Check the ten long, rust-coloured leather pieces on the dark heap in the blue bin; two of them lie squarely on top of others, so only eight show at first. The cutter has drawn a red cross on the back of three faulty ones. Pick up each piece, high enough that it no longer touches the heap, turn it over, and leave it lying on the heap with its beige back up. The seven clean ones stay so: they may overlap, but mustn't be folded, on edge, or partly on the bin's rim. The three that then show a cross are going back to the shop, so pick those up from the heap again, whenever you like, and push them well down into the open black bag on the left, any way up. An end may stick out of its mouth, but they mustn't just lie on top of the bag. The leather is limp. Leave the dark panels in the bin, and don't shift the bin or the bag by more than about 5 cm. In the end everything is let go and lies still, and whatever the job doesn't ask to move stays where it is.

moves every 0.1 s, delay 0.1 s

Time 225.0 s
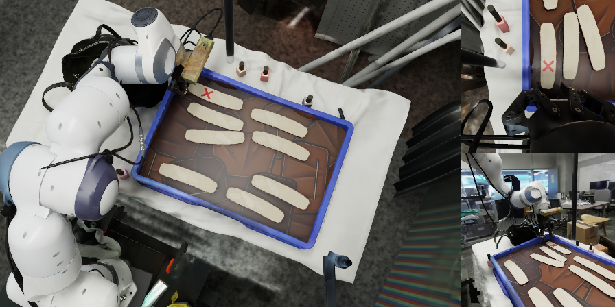C578 R467799368523597490463500407059e419682272

R500498502
hold
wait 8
R500505498
R499509498
R499513498
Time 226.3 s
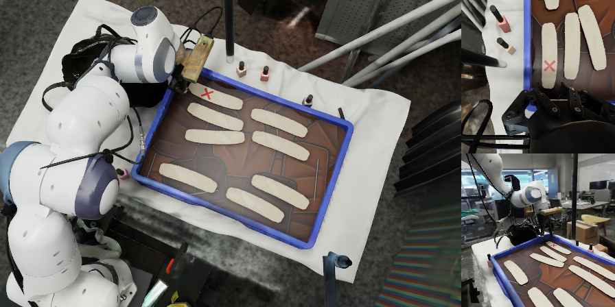C578 R467799368524597490463500407059e419682273

R499513499
R499513500
R500511501
R500511503
R500509503
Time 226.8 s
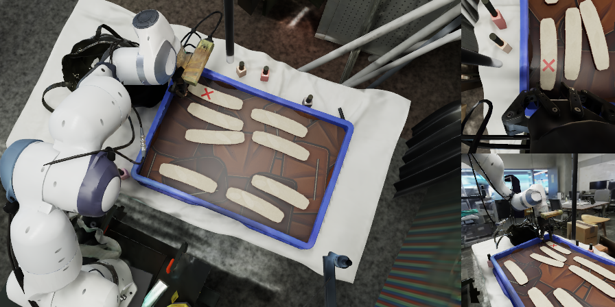C578 R467803367523597489463498407059e419684274

R500508503
R501506503
R501504503
R501502503
R500501503
